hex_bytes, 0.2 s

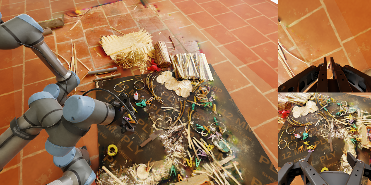R -42 622 236, 42 88 23, 46 1 -89, 88. L -1021 774 966, 0 100 0, -100 0 9, 12. Camera 1051, 0 85 52, 100 0 0

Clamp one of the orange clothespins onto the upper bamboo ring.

80080080080080080000082B8297F97FB80C7DBDEE
